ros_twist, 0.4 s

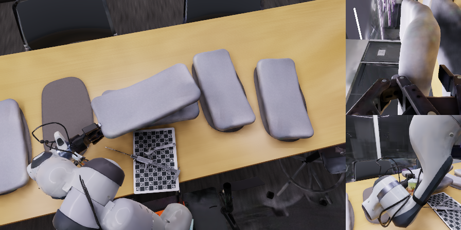R 469 221 194, 54 -84 3, 0 -3 -100, 49. Camera -5 -5 1299, 42 -5 -91, -7 -100 2

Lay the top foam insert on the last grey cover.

twist: {linear: {x: -0.021, y: 0.103, z: 0.002}, angular: {x: -0.03, y: 0.04, z: 0.75}}
gripper: {position: 0.009}
